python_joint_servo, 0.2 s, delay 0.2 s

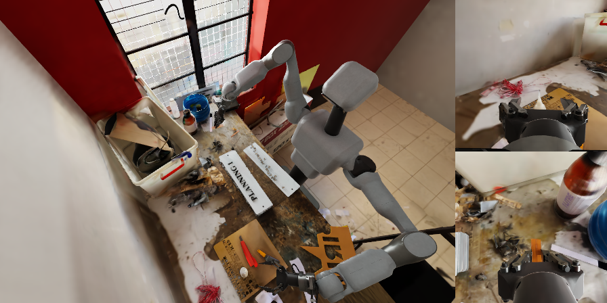R joints -64 -56 -12 107 131 -26 -16, 380 -549 112, 36 -4 -93, -13 -99 -1, 21. L joints 130 21 -83 -81 -84 6 28, 653 326 149, 71 -57 -42, -63 -78 0, 88. Camera 762 227 1193, -27 -44 -86, -85 53 0
right.servo_j([-1.121, -0.971, -0.208, 1.863, 2.290, -0.462, -0.278])
right.gripper.move(0.021)
left.servo_j([2.261, 0.367, -1.455, -1.416, -1.472, 0.113, 0.496])
left.gripper.move(0.088)

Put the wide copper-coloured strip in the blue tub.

right.servo_j([-1.171, -0.890, -0.312, 1.461, 2.370, -0.515, -0.392])
right.gripper.move(0.000)
left.gripper.move(0.089)
